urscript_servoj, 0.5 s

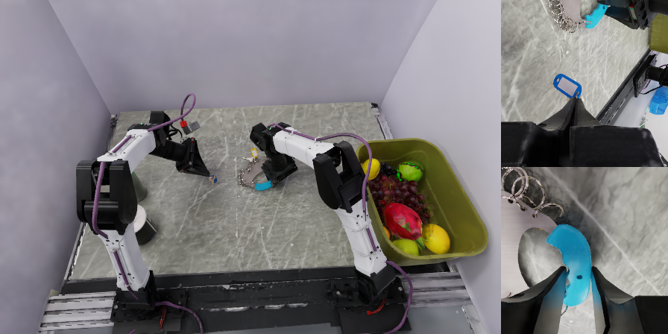R joints 31 133 107 -65 14 96, 385 -79 22, 11 -22 -97, -90 -44 0, 27. L joints -5 114 87 -50 49 2, 370 147 126, 8 -77 -63, -25 -63 74, 2. Camera -141 19 881, 57 -2 -82, -6 -100 -2
servoj([0.5432, 2.3272, 1.8662, -1.1314, 0.2400, 1.6703]) # right
rq_move(173) # right
servoj([-0.0796, 1.9947, 1.5182, -0.8714, 0.8637, 0.0294]) # left
rq_move(249) # left

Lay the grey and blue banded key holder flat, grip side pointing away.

servoj([0.4821, 2.1253, 1.7649, -1.1034, 0.2145, 1.2166]) # right
rq_move(255) # right
servoj([-0.0945, 1.9614, 1.5329, -0.9082, 0.8064, 0.2037]) # left
rq_move(255) # left
